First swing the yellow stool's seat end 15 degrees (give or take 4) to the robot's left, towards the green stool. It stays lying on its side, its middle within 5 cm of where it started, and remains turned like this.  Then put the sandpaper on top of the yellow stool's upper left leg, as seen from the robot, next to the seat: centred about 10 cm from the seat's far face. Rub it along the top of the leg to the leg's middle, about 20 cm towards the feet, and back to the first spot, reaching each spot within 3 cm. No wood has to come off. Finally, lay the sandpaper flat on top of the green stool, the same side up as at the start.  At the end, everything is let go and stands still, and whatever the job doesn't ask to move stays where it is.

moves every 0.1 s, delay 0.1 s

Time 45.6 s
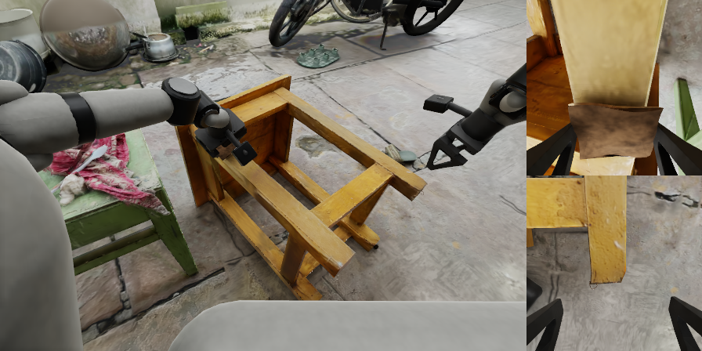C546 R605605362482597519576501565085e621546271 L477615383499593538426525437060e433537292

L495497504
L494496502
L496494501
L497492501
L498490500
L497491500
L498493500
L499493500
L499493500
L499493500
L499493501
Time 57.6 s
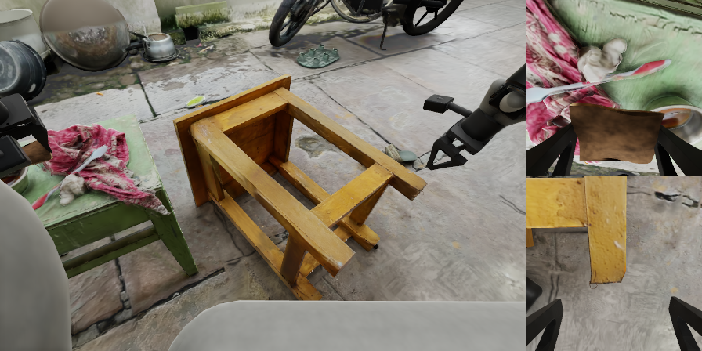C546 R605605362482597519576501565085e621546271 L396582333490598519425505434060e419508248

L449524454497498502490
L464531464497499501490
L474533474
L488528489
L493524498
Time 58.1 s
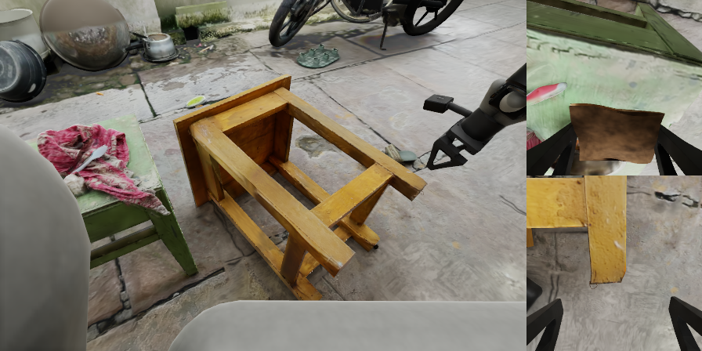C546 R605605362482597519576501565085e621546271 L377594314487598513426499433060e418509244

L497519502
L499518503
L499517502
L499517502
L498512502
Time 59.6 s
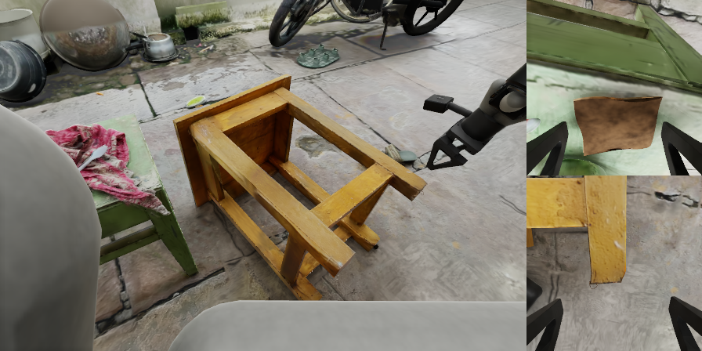C546 R605605362482597519576501565085e621546271 L376605314487598514426500433075e417512247

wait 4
L500496500
L500492500
L501474499
L501459498
L503447493
L508449483
L512465477
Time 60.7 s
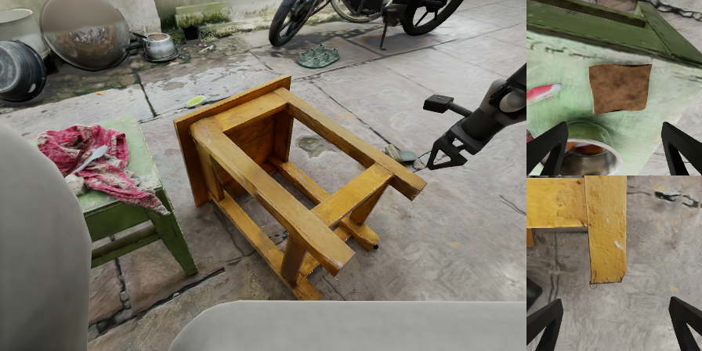C546 R605605362482597519576501565085e621546271 L377591313487598515426500433075e418508243

L511480476
L508492483
L504497491
L502498497
L503498498
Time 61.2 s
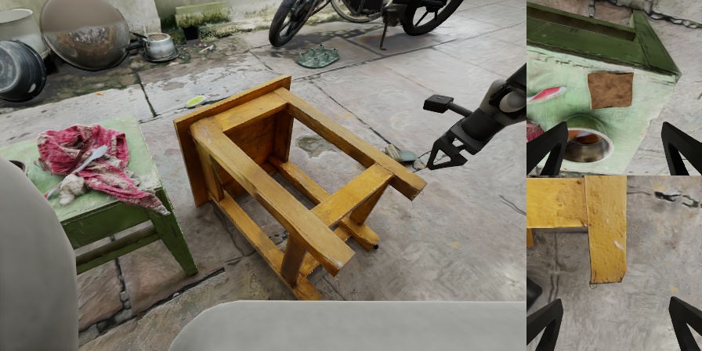C546 R605605362482597519576501565085e621546271 L380584306487598515426500432075e421504234

L502498498
L502498498
L501499498
hold
hold
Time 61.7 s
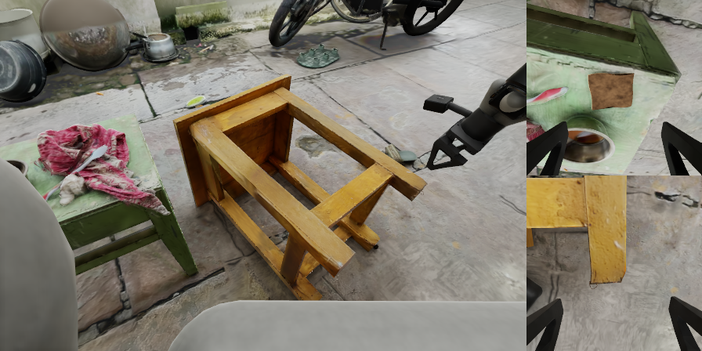C546 R605605362482597519576501565085e621546271 L381584306487598514426500433075e421504233

hold
hold
hold
hold
hold
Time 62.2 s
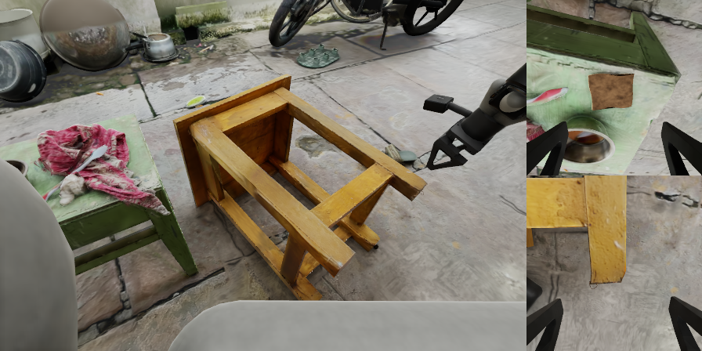C546 R605605362482597519576501565085e621546271 L381584306487598514426500433075e421504233

hold
hold
hold
hold
hold
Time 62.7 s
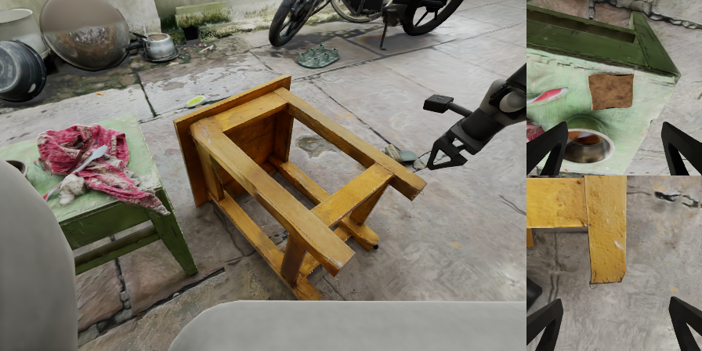C546 R605605362482597519576501565085e621546271 L381584306487598514426500433075e421504233

done
